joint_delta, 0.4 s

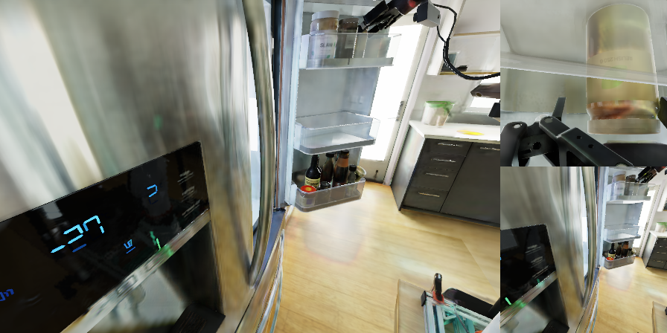R joints -30 3 -27 -58 36 106 -35, 467 -439 707, 79 -24 -56, 29 96 0, 88. Camera 322 455 607, 52 -74 -43, -82 -57 -3

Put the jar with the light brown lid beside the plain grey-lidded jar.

R493534496536508510509499
